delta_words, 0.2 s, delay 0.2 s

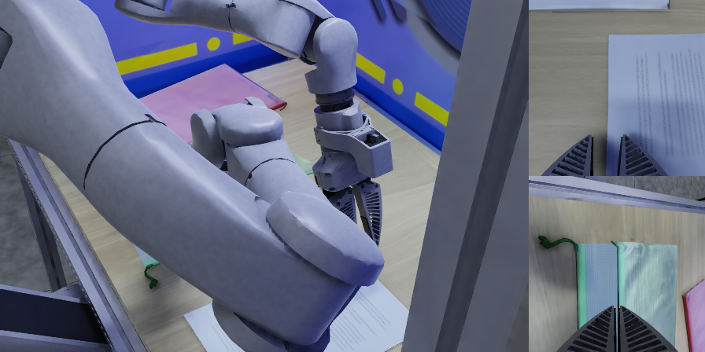R -128 698 809, -26 81 52, -36 -59 73, 2. L 161 739 777, 22 94 -27, -86 5 -51, 27. Camera 788, 0 61 79, 100 0 0

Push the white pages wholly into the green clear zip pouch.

R left 1 tipaway 0 close 2 L right 5 down 15 near 12 cw 1 close 1
